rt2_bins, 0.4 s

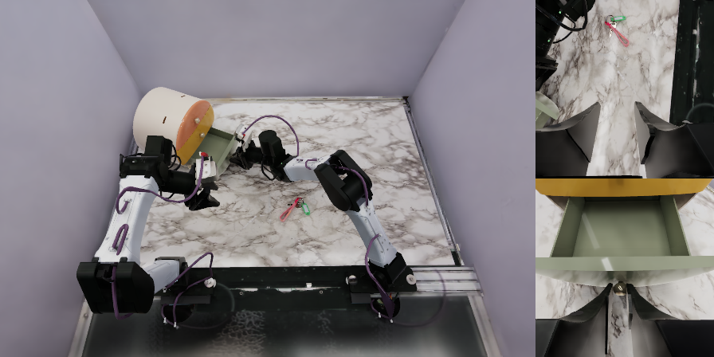R 429 159 68, 38 89 -25, 92 -40 -1, 19. L 200 184 220, 11 -84 -54, -99 -14 1, 46. Camera -173 44 954, 50 -1 -87, -2 -100 0

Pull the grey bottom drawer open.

0 124 120 128 128 128 128 219 128 128 128 128 128 128 122
